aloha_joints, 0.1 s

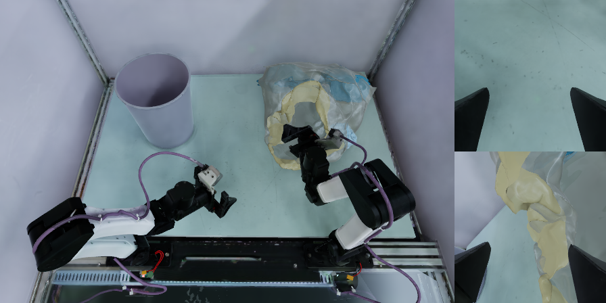R joints 22 92 18 68 23 52, 379 -197 123, 100 -2 -8, -8 -65 -76, 86. L joints -57 66 12 35 -7 -8, 186 42 87, 61 -73 -32, -74 -66 10, 90. Camera -191 -1 960, 51 3 -86, 1 -100 -3
[-1.001, 1.155, 0.204, 0.612, -0.117, -0.142, 1.00, 0.376, 1.603, 0.316, 1.182, 0.398, 0.905, 0.95]

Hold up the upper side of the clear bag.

[-1.061, 1.255, 0.300, 0.674, -0.065, -0.040, 1.00, 0.370, 1.698, 0.375, 1.324, 0.484, 1.050, 0.95]
